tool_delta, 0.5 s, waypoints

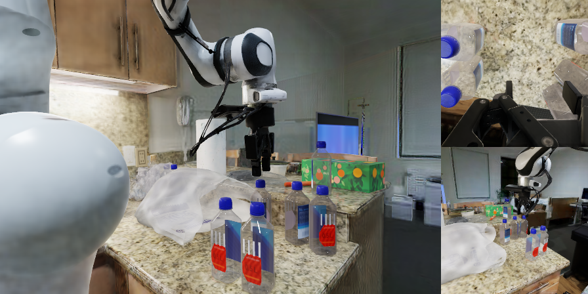R 105 95 629, 2 100 3, 52 -3 85, 61. Camera 209, 0 5 100, 100 2 0

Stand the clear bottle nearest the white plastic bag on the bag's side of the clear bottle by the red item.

R550614519503500531501
